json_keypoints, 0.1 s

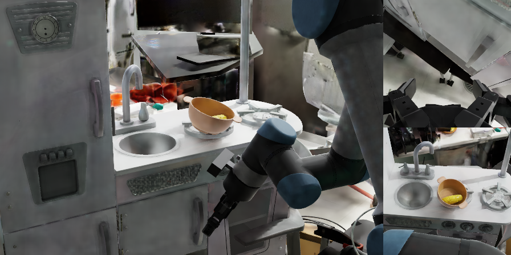R 585 -15 128, 46 18 -87, 34 -94 -1, 85. Camera -196 916 835, 63 -69 -36, -74 -67 0
{"arm": {"points": [529.8, -36.3, 232.0, 567.4, 34.0, 128.1, 603.4, -64.3, 127.4]}}

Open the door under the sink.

{"arm": {"points": [535.3, -40.7, 222.5, 574.5, 31.1, 120.3, 612.2, -66.8, 119.8]}}
